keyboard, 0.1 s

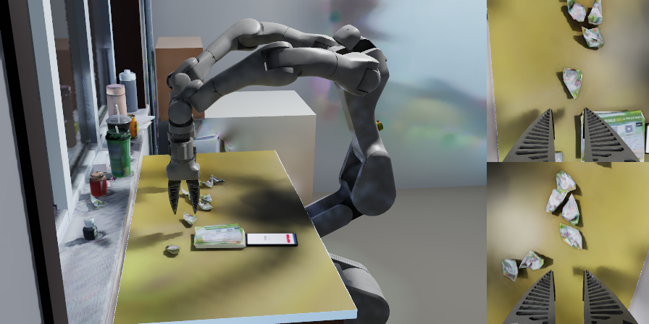R -225 733 1925, 2 100 -5, -91 0 -42, 52. L -186 735 1578, 0 100 6, 100 0 7, 54. Camera 811, 0 34 94, 100 0 0

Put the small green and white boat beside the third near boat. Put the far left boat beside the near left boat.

R> d3 s10 q2 z2 L> d1 w7
